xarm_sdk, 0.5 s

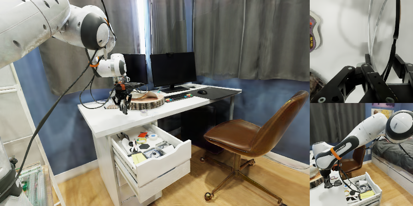R 538 517 67, -1 -1 -100, -99 11 1, 35. Camera 138 -388 369, 57 77 -28, 79 -61 -6
arm.set_servo_cartesian([538.4, 516.6, 67.4, 179.4, -0.8, -96.2])
arm.set_gripper_position(358)

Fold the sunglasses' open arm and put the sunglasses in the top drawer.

arm.set_servo_cartesian([540.2, 432.5, 66.5, 179.7, 0.2, -94.1])
arm.set_gripper_position(211)
